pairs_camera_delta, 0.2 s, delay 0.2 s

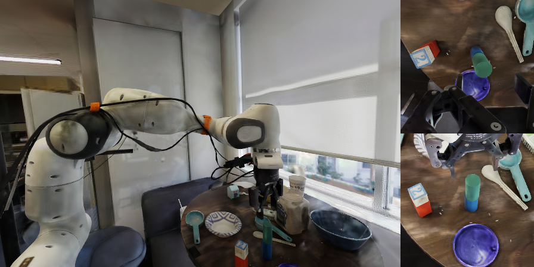R 218 256 523, 7 99 10, 85 -11 52, 71. Camera 471, -5 -99 -9

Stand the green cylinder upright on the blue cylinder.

position x=-3 y=-27 z=-3 rotation rx=-0.2 ry=+0.3 rz=+1.1 grip=-1
